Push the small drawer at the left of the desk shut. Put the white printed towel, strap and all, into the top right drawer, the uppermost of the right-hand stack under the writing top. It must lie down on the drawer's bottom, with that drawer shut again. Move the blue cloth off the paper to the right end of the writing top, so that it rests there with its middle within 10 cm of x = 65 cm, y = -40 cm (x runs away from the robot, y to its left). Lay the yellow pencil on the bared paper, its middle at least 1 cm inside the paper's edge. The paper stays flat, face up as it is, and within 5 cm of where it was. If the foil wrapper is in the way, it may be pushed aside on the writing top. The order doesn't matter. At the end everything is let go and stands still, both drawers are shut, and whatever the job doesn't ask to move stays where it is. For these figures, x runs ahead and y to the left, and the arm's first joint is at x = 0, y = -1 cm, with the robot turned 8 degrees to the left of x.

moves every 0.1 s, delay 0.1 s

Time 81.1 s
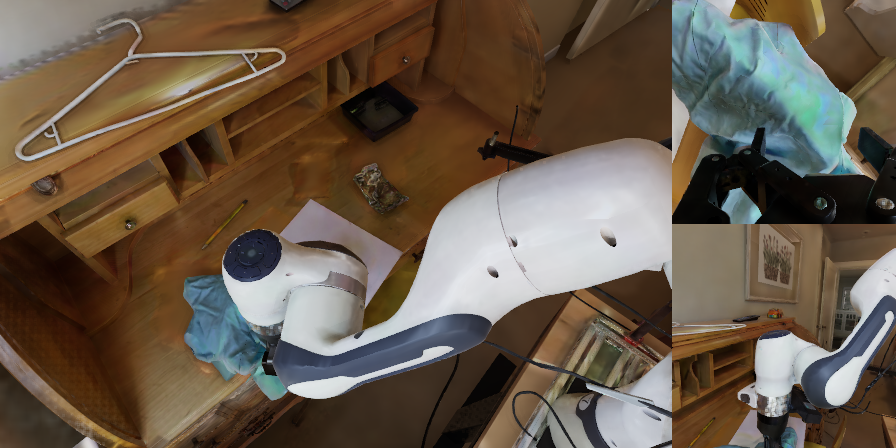C559 R474692302500600500490500400081e574563286

R496519501
R497516500
R497515499500501499460
R497515499500501499460
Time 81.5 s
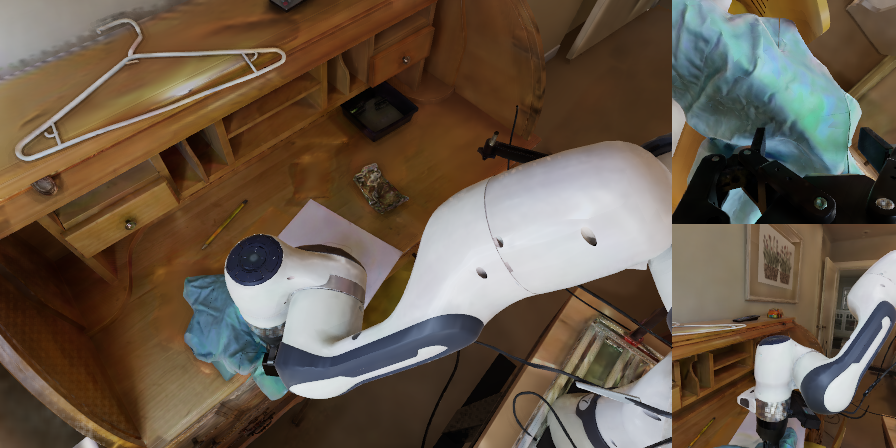C559 R473692303499600500490500401074e573564286

R498515499500501499460
R499516498499500498460
R500517498499500498460
R500517499499500498460
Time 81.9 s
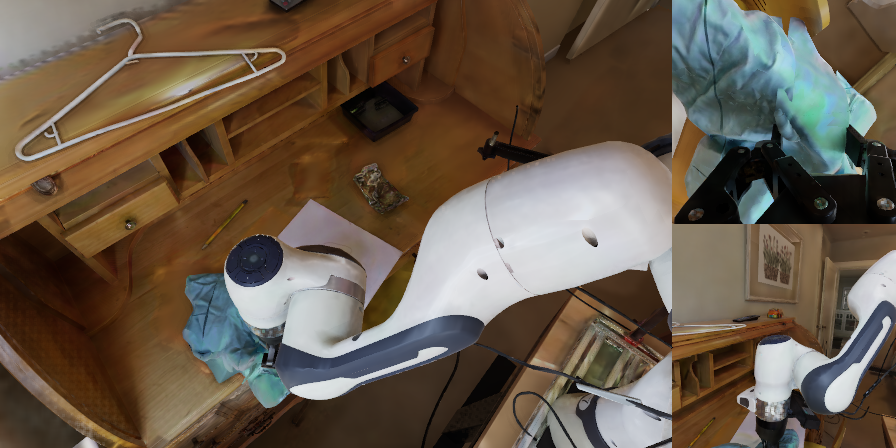C559 R472692302498600501490500401054e573564286

R500517500499500498460
R500516500499500498460
R500516500
R500516500
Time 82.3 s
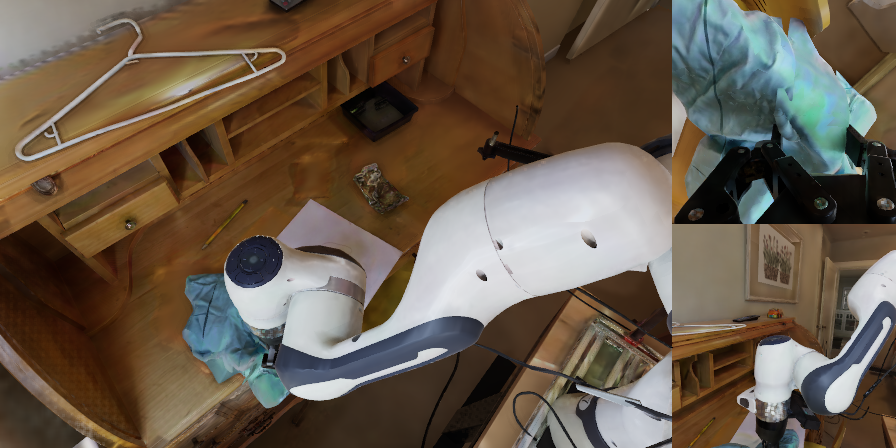C559 R472692302498600501490501401054e573564286

R500516500
R500516500
R499504501
R498491502
R496471506499499498490
R494451510499498498490
R491432515499496498490
R490420517498495499490
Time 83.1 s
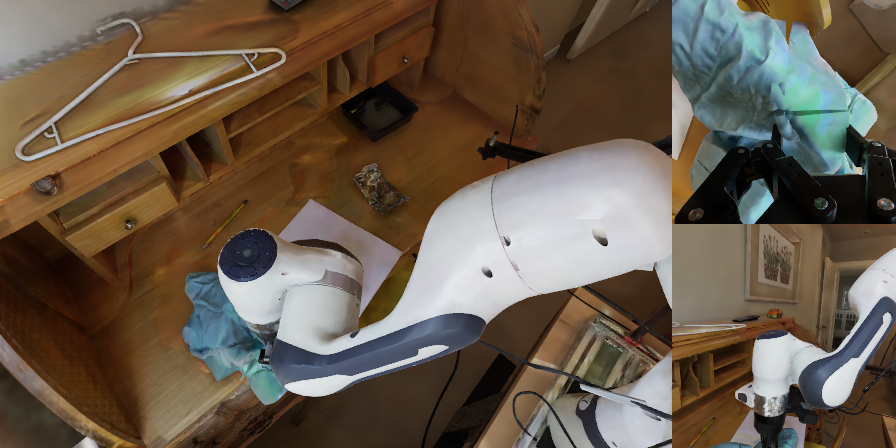C559 R471682306499600502490502400054e576562285

R489416518498493499490
R489417518497491499490
R488420519496490499490
R487423520496489499490
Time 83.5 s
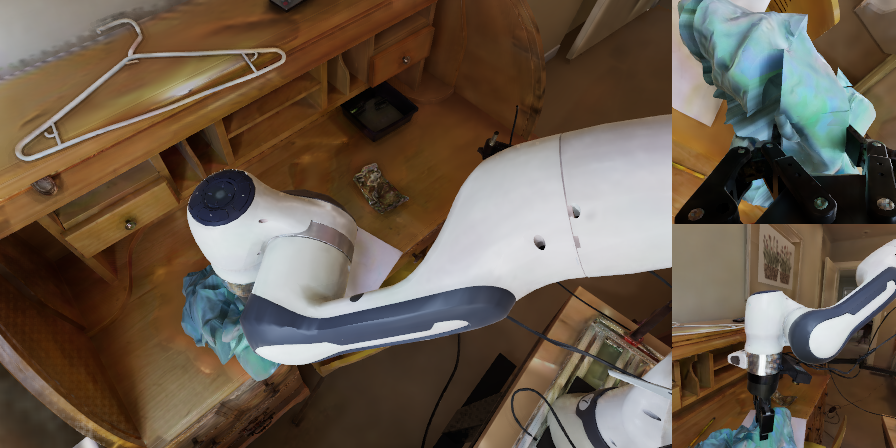C559 R468662312499600504495504400054e579560283

R485424523496488499490
R484425523496488499490
R487445515495490500490
R489467507495493500490
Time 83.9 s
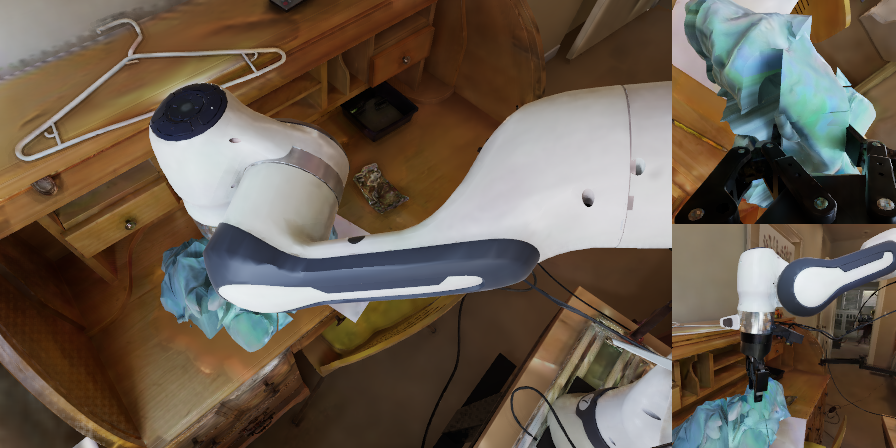C559 R466640321499600505504505400054e580559283

R491487500495495499490
R493498496495496499490
R493499495495496499490
R494497495495496499490
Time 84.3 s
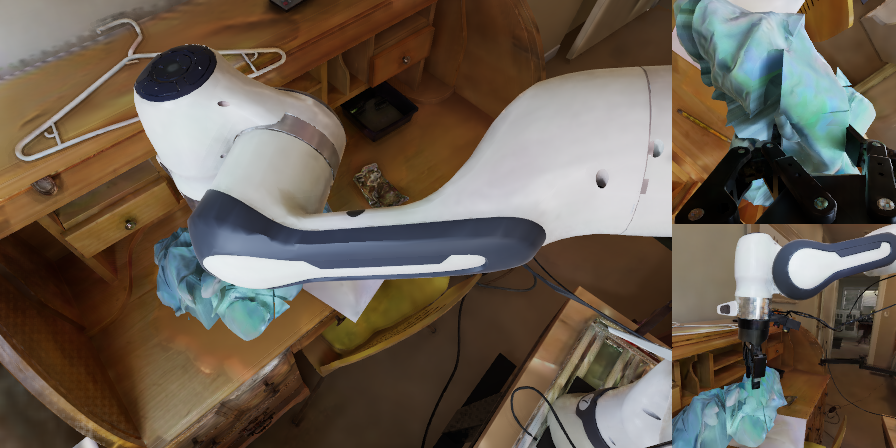C559 R465639321500600504505504400054e580560284

R494495497496497500490
R496495498497498500490
R498496499
R500498500
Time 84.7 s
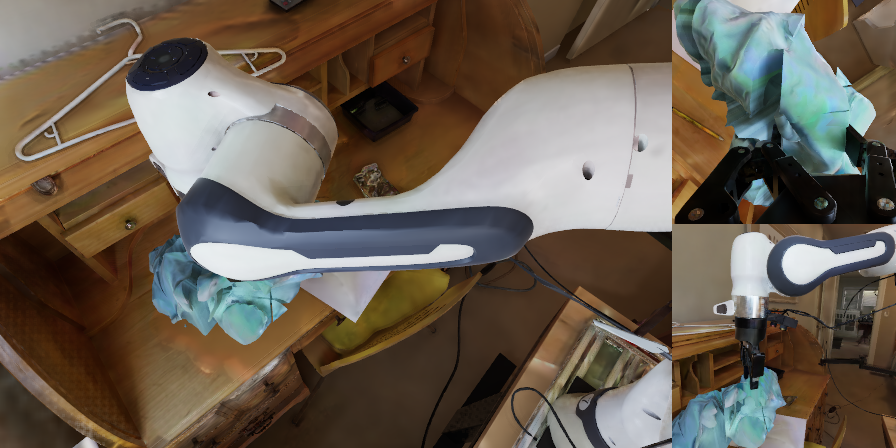C559 R464638320500600500508500400054e578561285

R500500500
hold
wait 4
R509500513500499500490
R516500526499498499490
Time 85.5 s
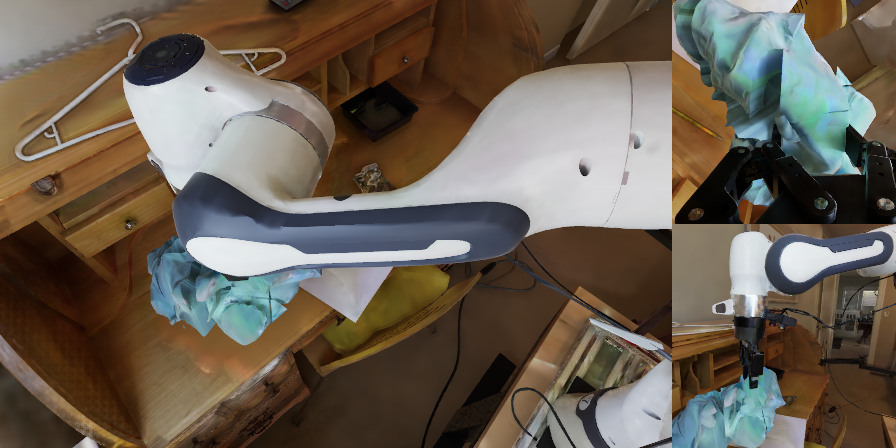C559 R464638320500600500509500400053e578561286

R522501538499497498490
R521500534499497498490
R521500534499496498490
R521499534499496499490
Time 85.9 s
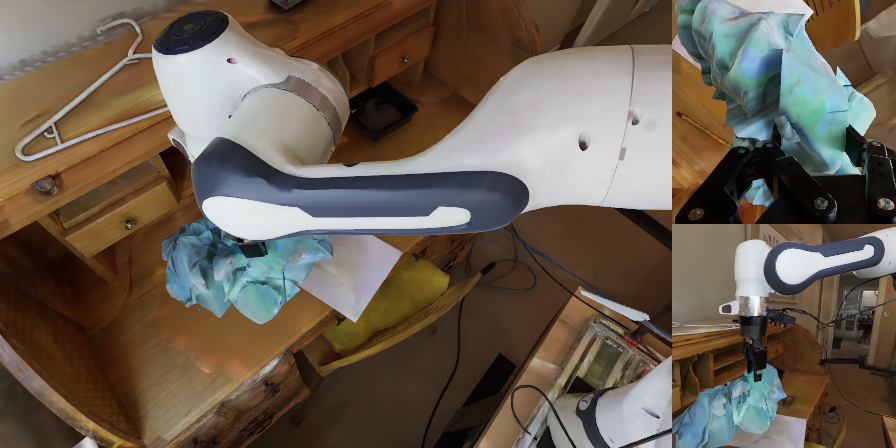C559 R470639332502600498512498401053e580561289

R523498537499495499490
R519497531499496499490
R521497532499496499490
R522497533499495498490
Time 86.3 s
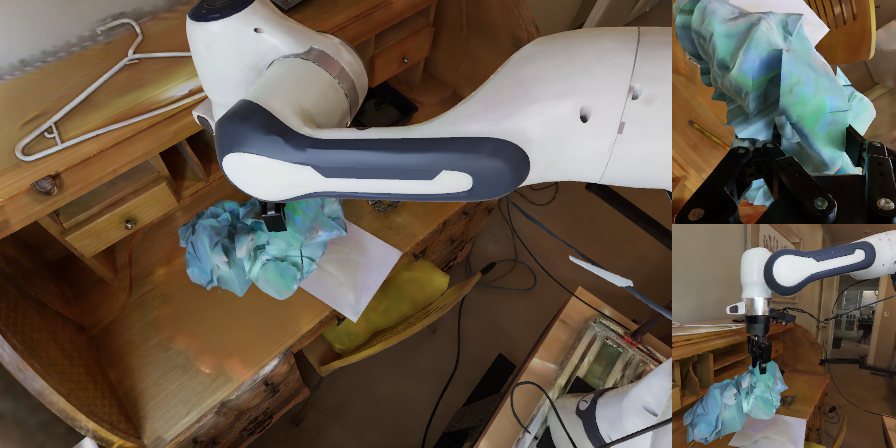C559 R476639342503600498515497401053e581561291

R524497537499495498490
R519498531499496499490
R519498533499496499490
R520499534498495499490
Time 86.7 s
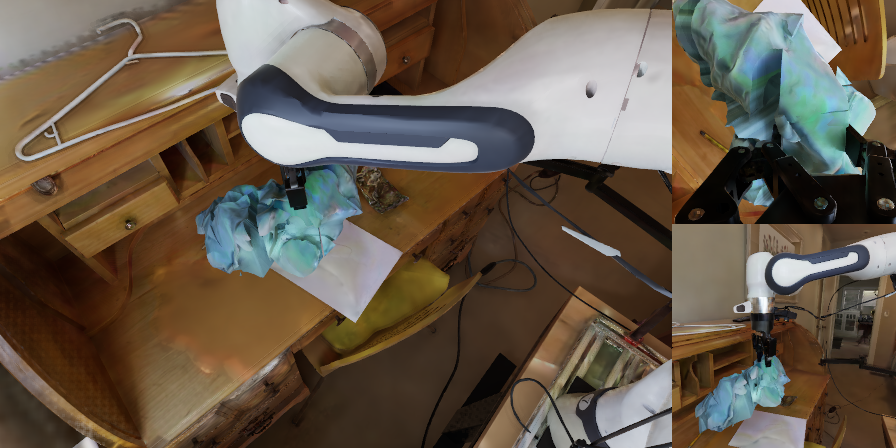C559 R483638352505600497519496402053e582561293

R522499537498495499490
R518499532499496499490
R519499533499496500490
R520499534499495500490
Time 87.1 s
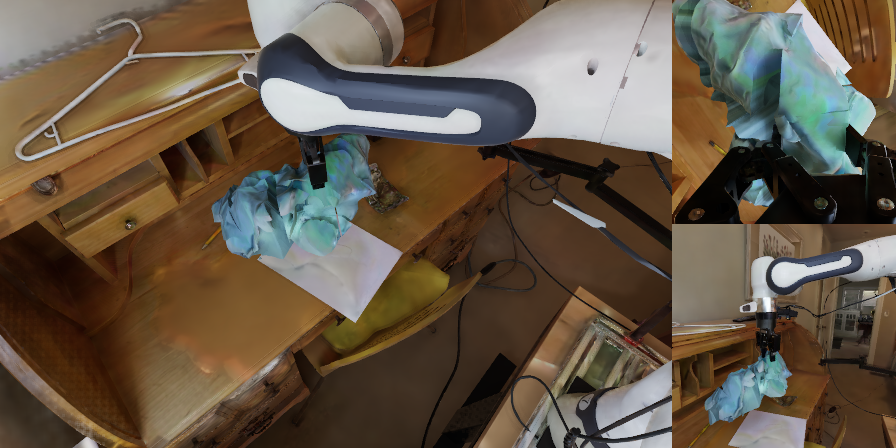C559 R491638363506600496524494403053e584562297

R523499537499494499490
R519499531499495499490
R520499533499495499490
R521499534499495499490
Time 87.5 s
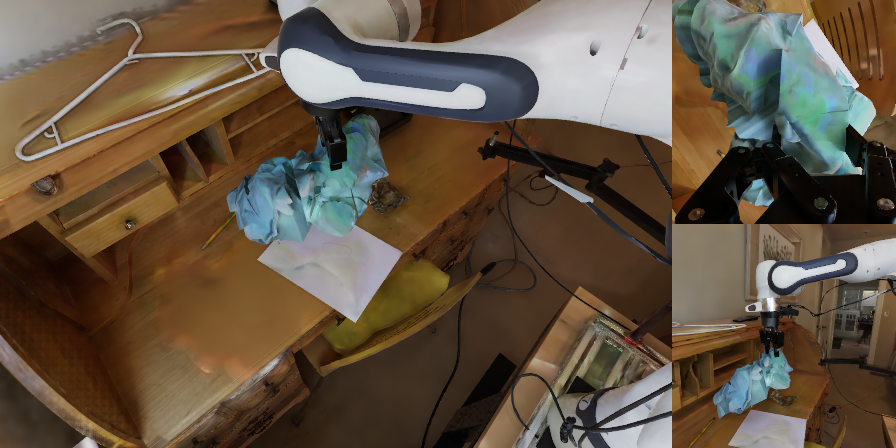C559 R497638371507600495528493404053e585563299

R524498538499495499490
R520498533500496500490
R521498534500495500490
R523498535500495500490
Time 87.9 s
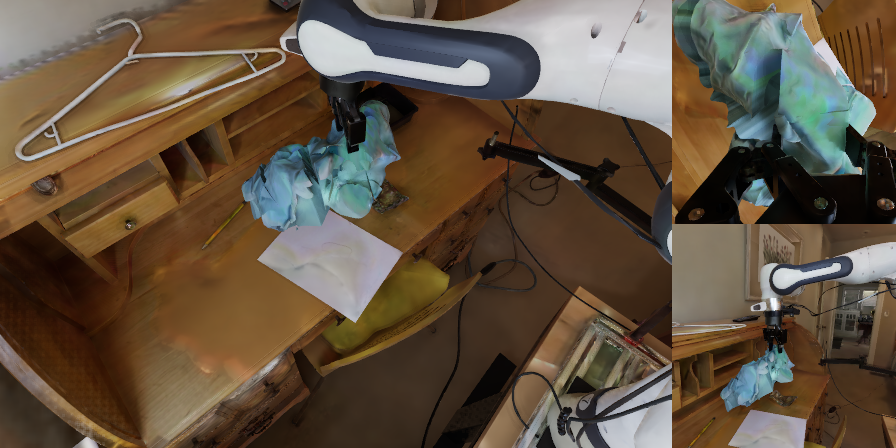C559 R505637382507600494533492406053e586565303

R526498537500494499490
R521498532500495499490
R523499533500495499490
R524499535500495499490
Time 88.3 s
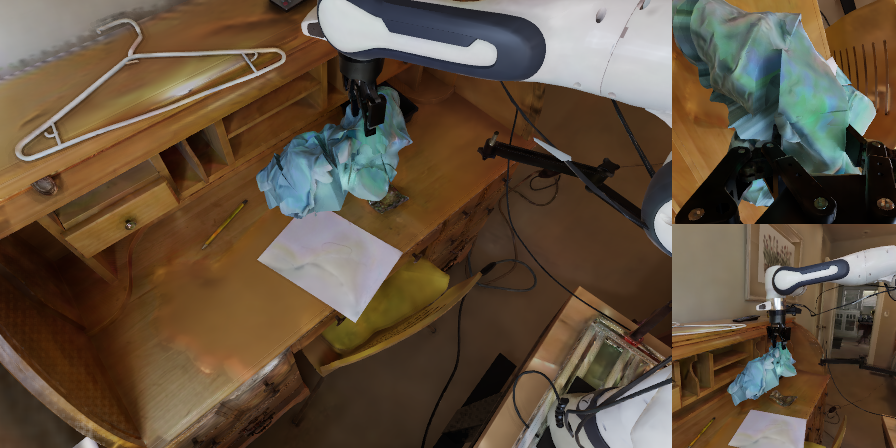C559 R513637391507599493538491408053e587566307

R527499538500494499490
R523499533501495499490
R525500534501495499490
R527501535501495499490
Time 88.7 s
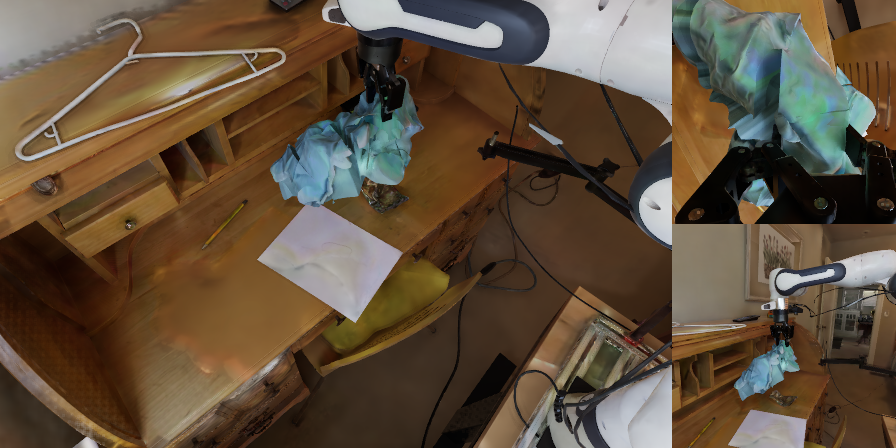C559 R520637399507599492541490410053e588568310

R530502537501495499490
R526501532502496499490e497509510
R528502532502496499490e498509510
R527503532502495499490
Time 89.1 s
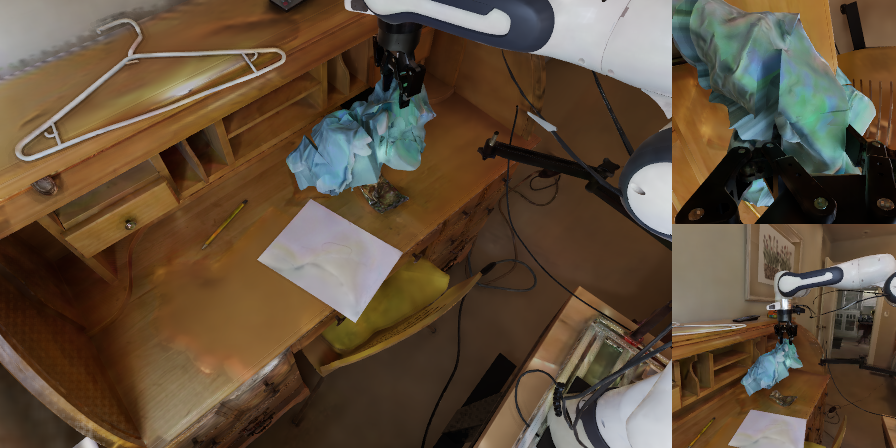C559 R531638410508599493546490412053e589570314

R528503533501495500490
R522503528501496500490
R525505529501497501490
R527505529501497501490
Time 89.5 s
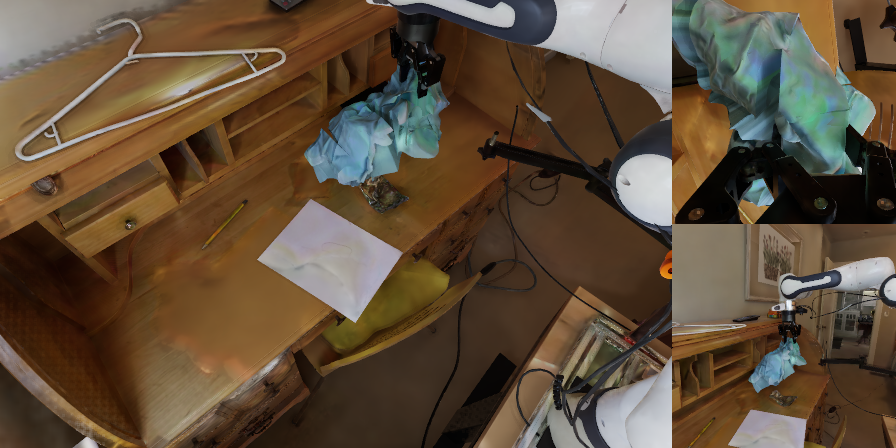C559 R538639416508599494549491413053e591572316

R531506532501496501490
R525505528501497502490
R526506528501497502490
R527508529502497502490
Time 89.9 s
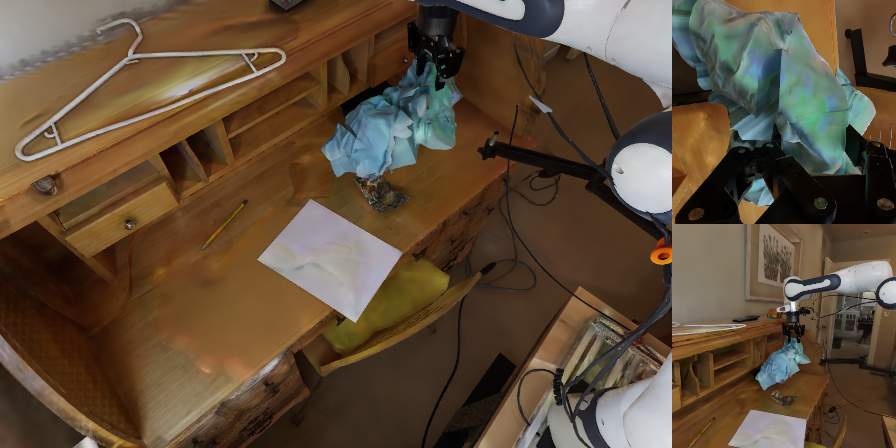C559 R548641423508599493551490415053e593574320

R530509532502497502490
R525508528503497502490
R526509529503498502490
R528510529503497502490
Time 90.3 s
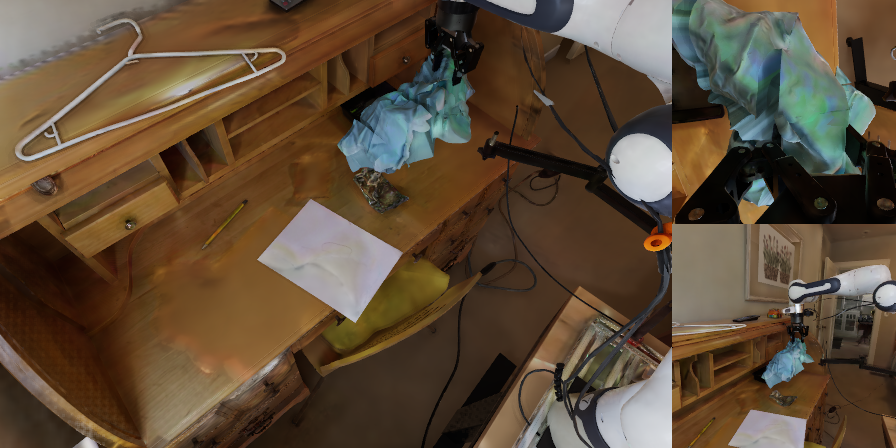C559 R558643430507600494554491416053e596576323

R531510531504497503490
R525509527503498503490
R528510527503498503490
R529511527504498502490
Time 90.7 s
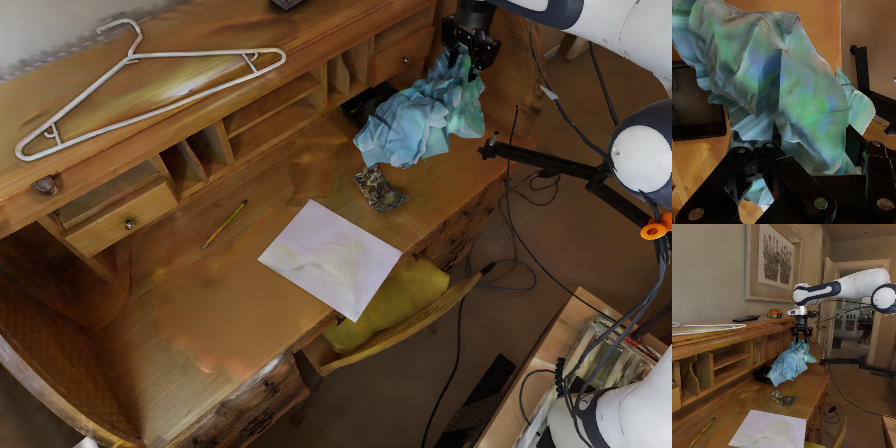C559 R568646436505600494555493417053e599577325

R532513529504498502490
R534518526504499502490
R535523523503499503490
R525519517503499503490
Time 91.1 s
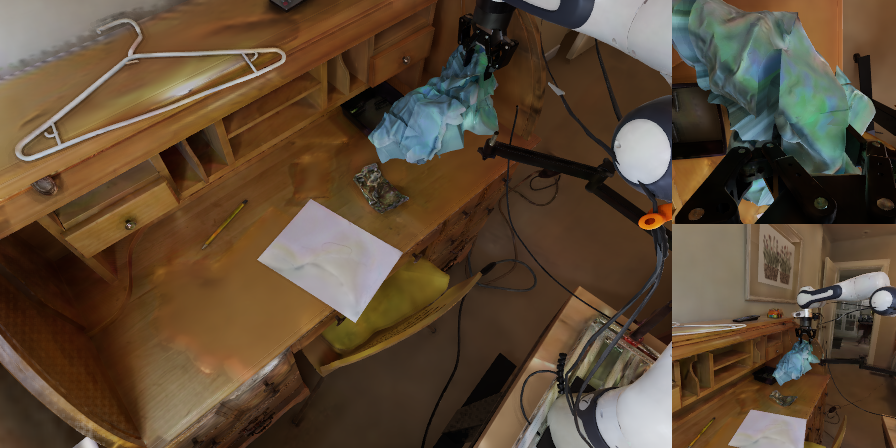C559 R579651442503600496556495418053e603579328

R521526510503500502490
R519532505502500502490
R521538500
R516530499
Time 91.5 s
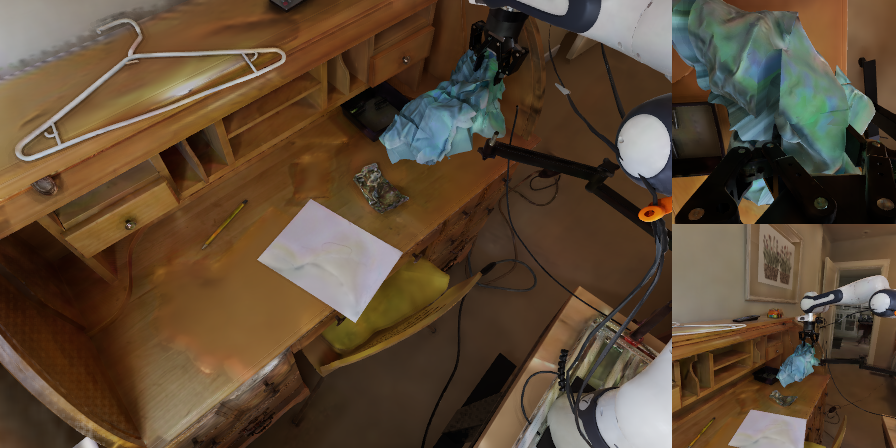C559 R587660445501600496556496418053e606581330

R517532498502501501490
R516534497502501501490
R518540496503502501490
R516534496
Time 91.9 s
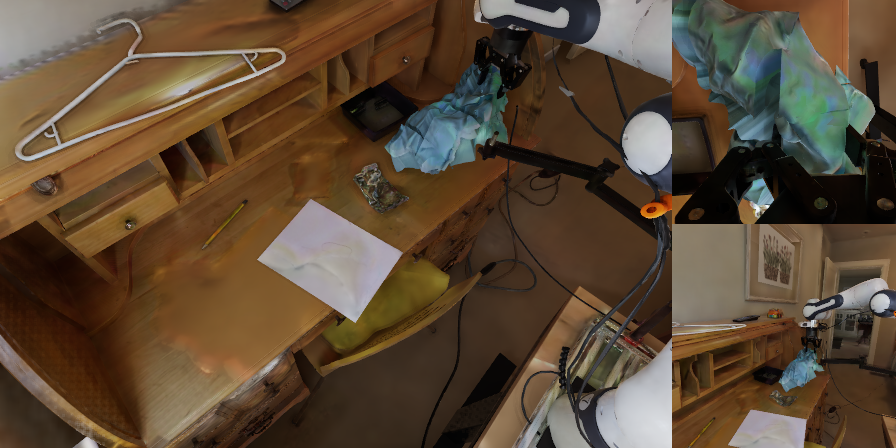C559 R591669445500600497555497417053e607581330

R516537495
R515539495
R513538495502501501490
R513541495
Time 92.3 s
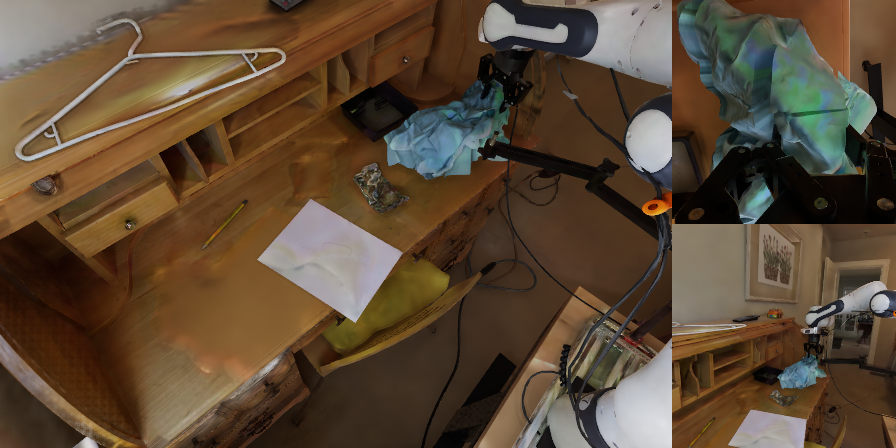C559 R596679444500600497554498416053e609582331

R513541495
R510535496
R508529496
R505517497
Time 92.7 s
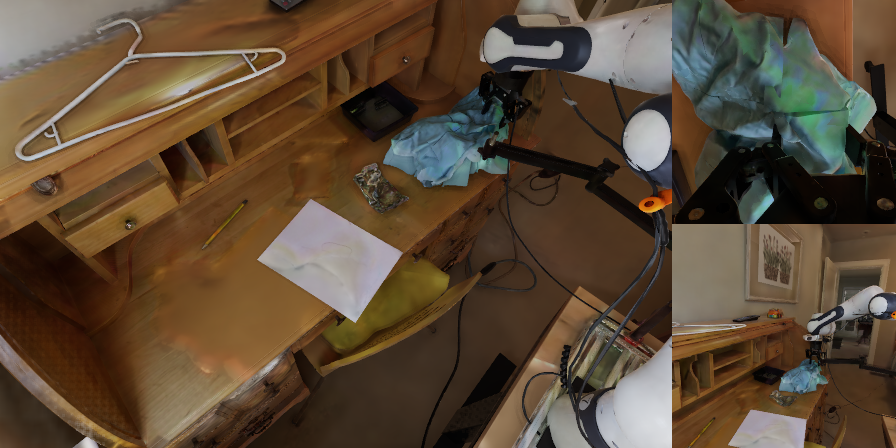C559 R599690443499600497554498416053e610583332

R503511498
R502510497502500499530e494498498
R502510497502500499530
R502510497502500499530
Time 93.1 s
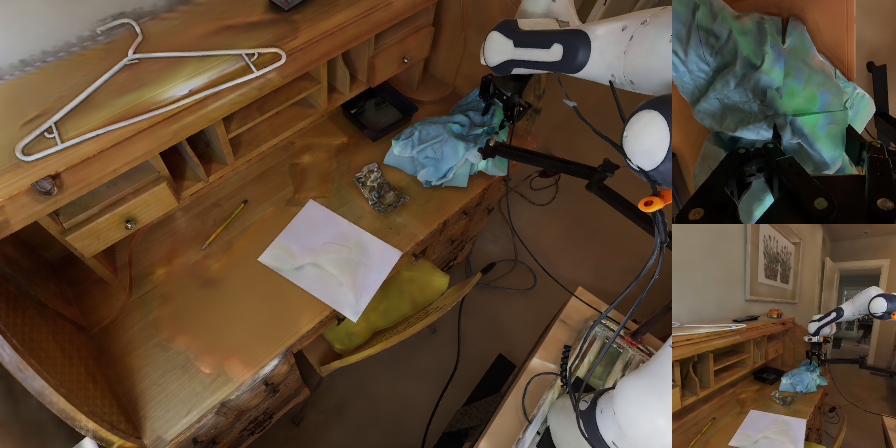C559 R599690443499600498553499415059e610584332

R501509497501500499524
R500505498501500499516
R499502499501500500507
hold
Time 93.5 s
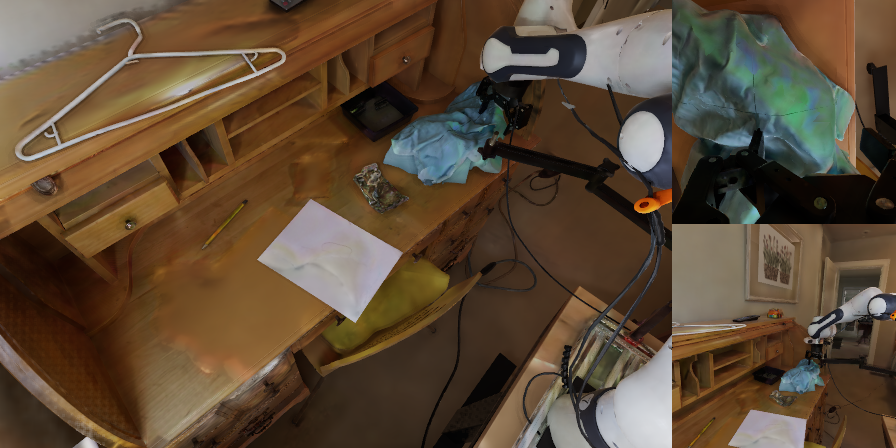C559 R600693443500600499553499415083e609584332

R499498499
R500497499
R500497498
R500497499
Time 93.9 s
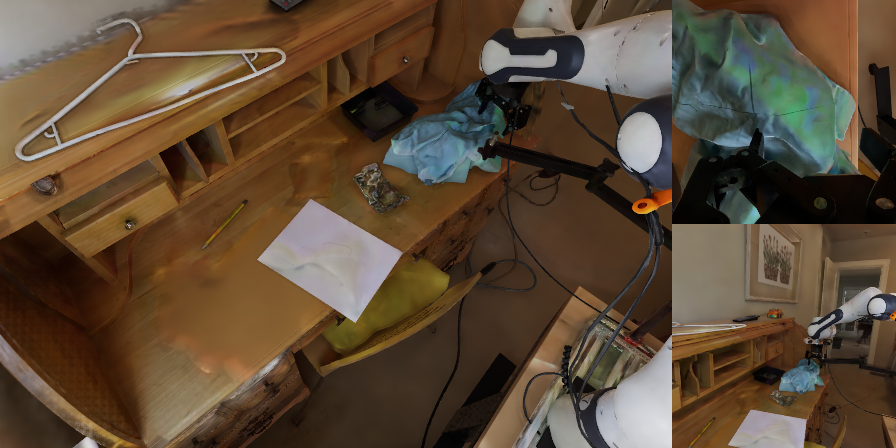C559 R600693443499600499553500415083e609583332

R500497499
R500497499
R499488498
R498479497
R495465496
R491455493
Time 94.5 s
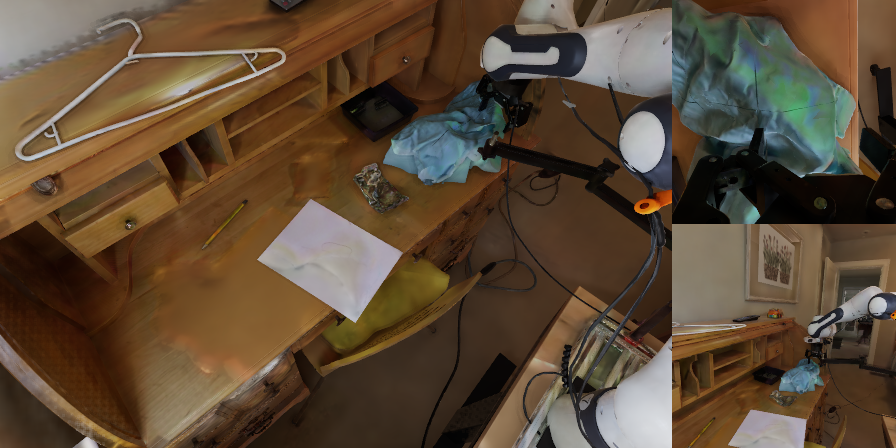C559 R599687443499600501554501416083e609581330

R484447492
R479443492
R472443493
R469445495498502499500
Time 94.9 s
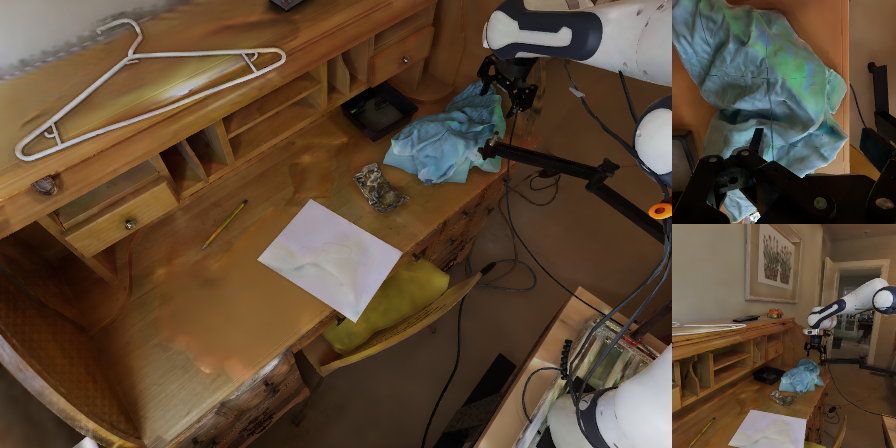C559 R594673441498600501555501417083e608576326

R477463497498503499500
R487480500498503499500
R496495502498504499500
R502502503498504499500
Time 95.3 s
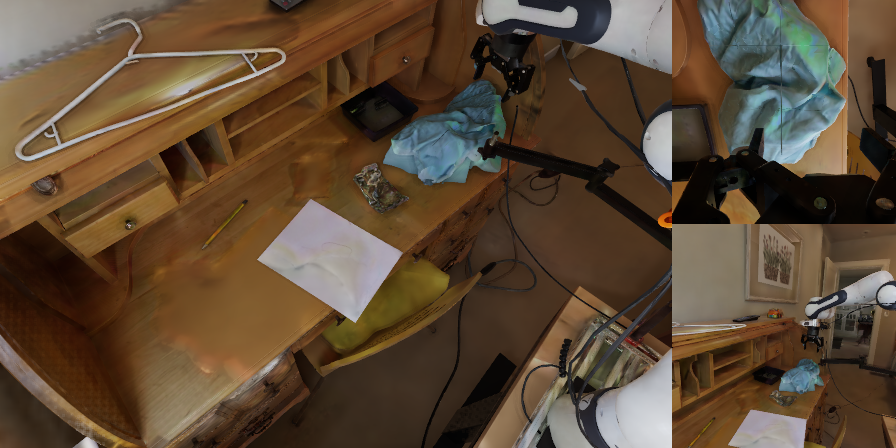C559 R588663440498600501556501417083e606573323

R502503503498504499500
R502503503498504499500
R502502504499503499500
R501502506
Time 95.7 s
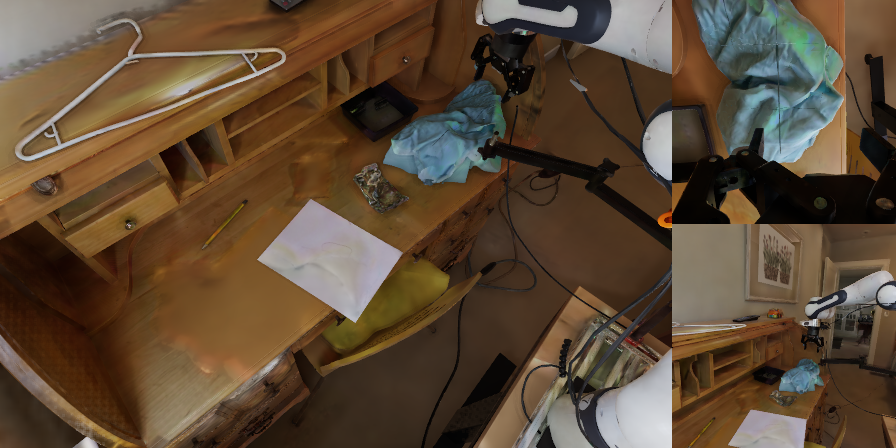C559 R588663440498600499554500416083e606574324

R501501505
R501501504
R501500502
hold
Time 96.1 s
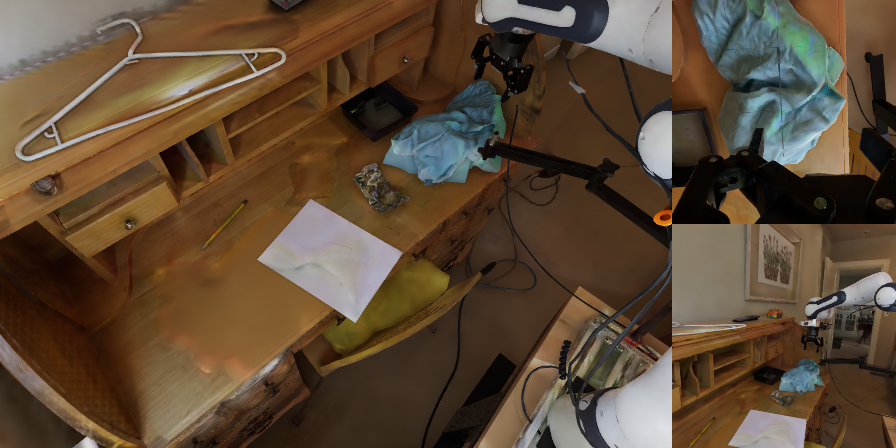C559 R588664441499600499553500415083e606575325

hold
hold
hold
hold
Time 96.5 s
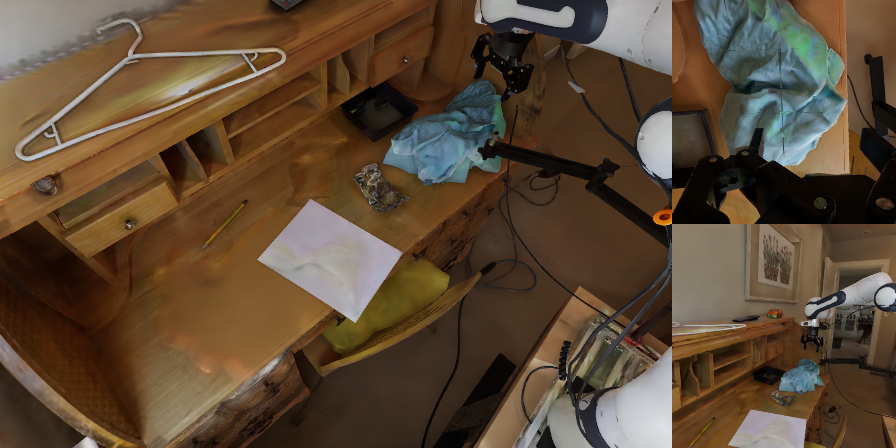C559 R588664441499600499553500415083e606575325

hold
R487492498499503501500
R474485496499505502500
R462478496499507504500
R465481497500506503500
R462481496499507504500
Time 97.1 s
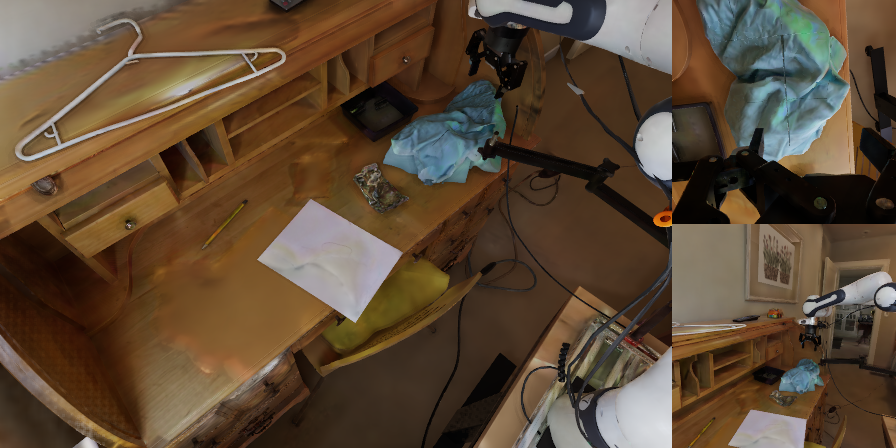C559 R581659440498600499549500413083e605575325

R459482494499508505500
R454481493499509507500
R462485494499507506500
R460486493499507506500
